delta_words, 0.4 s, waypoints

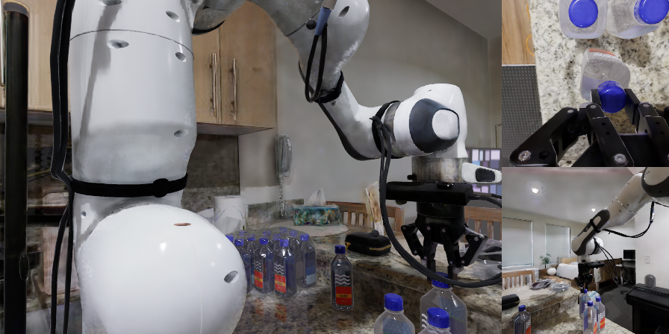R 346 208 537, -1 100 -1, -57 0 82, 31. Camera 415, 0 -1 100, 100 3 0

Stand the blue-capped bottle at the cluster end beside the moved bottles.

R right 4 down 29 near 34 tipaway 0 close 31
